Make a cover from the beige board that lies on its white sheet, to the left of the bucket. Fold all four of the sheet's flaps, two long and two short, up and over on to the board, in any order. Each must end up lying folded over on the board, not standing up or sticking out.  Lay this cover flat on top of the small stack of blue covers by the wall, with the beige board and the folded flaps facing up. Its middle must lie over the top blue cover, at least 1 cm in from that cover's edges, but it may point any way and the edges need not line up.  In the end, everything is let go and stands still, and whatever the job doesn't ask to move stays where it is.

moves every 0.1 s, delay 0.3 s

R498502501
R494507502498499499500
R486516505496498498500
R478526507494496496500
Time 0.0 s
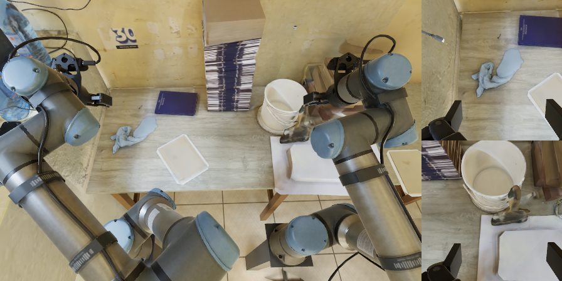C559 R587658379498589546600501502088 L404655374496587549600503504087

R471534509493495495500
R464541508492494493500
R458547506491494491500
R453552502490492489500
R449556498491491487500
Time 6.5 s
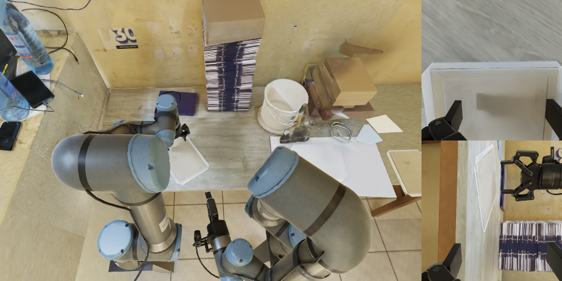C559 R494742328473518595495402517088 L457754393500600501582499557087

L496501505
L493502509
L493501510
L493501510
L492501512
L492501510
L492501510
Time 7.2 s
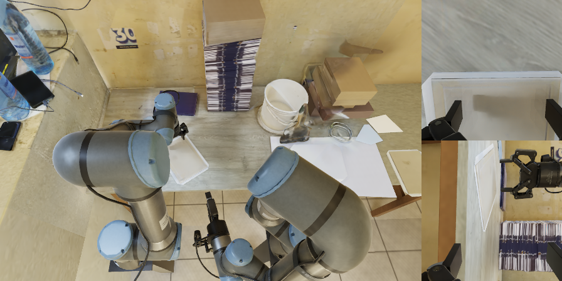C559 R494742328473518595495402517088 L455755396500600500582500557087

L492501510
L493501511
L494500509
L494501508
L493501508500501500500
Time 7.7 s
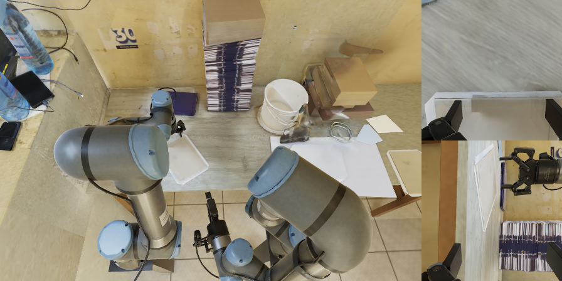C559 R494742328473518595495402517088 L451756400500600500582500557087

L495501507
L496502506
L497503506
L496504506
L497503505
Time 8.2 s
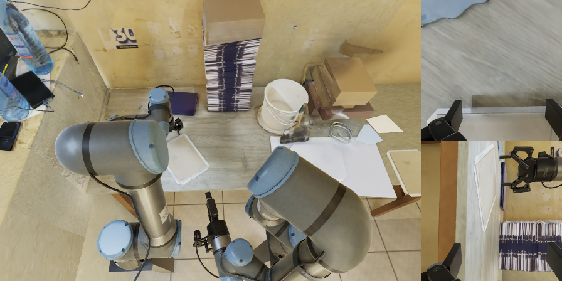C559 R494742328473518595495402517088 L448756404500600500583500556087

L498503504
L499503503
L499503503
L499503502
L499503502
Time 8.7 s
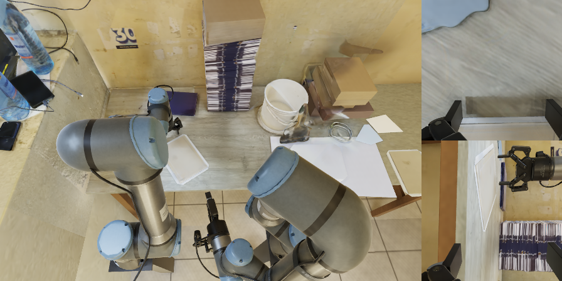C559 R494742328473518595495402517088 L447758405500600500583500556087

L500502501
L500502500
L501501499
L502501498
L502500498
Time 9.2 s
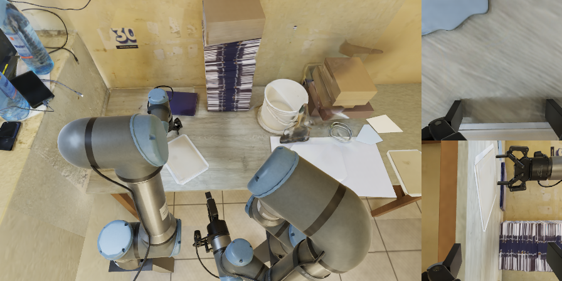C559 R494742328473518595495402517088 L447759406500600500583500556087

L502500498
L501499498
L502499499
L502499498
L503499497
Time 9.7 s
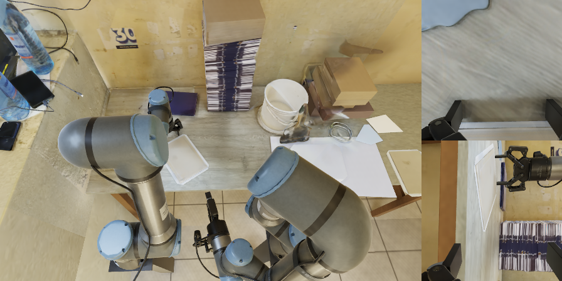C559 R494742328473518595495402517088 L447760405500600500583500556087

L503498497
L503498496
L503499496
L503499497
L503499498
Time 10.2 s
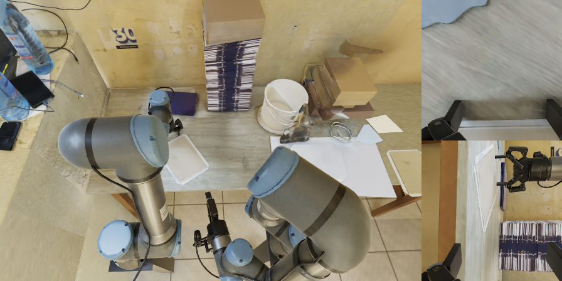C559 R494742328473518595495402517088 L447760405500600501583500556088

L502498498
L502498498
L501498498
L501499499
L501499499
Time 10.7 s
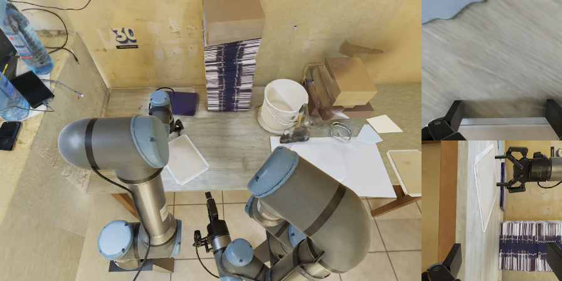C559 R494742328473518595495402517088 L448760404500600501583500556088

L501498499
L501498499
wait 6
L504498496500501500500
L507498492500502500500
L510498489
L500500500500500500500
hold
L495500505
hold
hold
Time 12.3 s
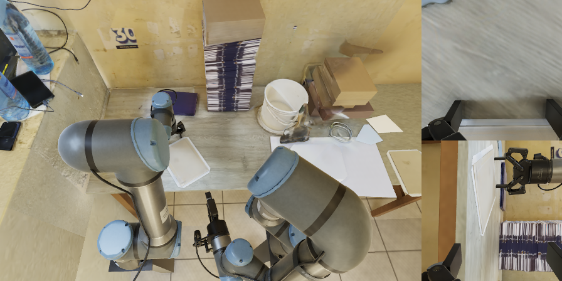C559 R494742328473518595495402517088 L450760402500600500583500555087

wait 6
L500494499
L500488499
L500488500
L503491497
L506495492501501500500
L507495491
L507495492501502500500
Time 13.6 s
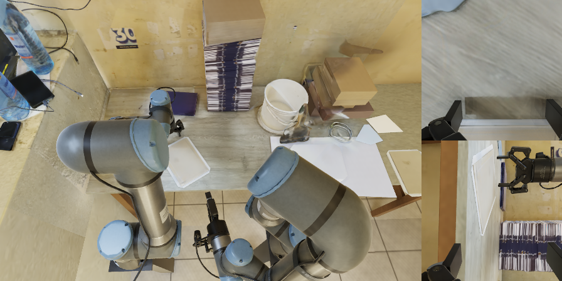C559 R494742328473518595495402517088 L449758402500600500583500556087

L508495490
L506495491
L506495491500501500500
L507495491
L507496491
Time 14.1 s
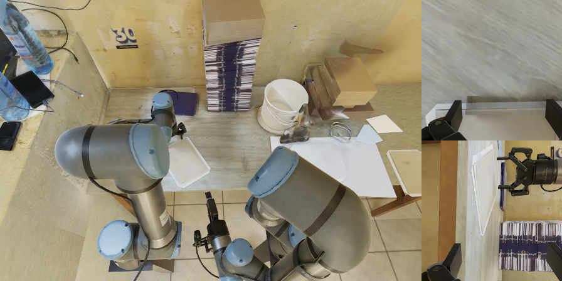C559 R494742328473518595495402517088 L452757398500600500584500554087

L507496491501501500500
L507496490
L507495492501502500500
L507495492
L508495490501502500500
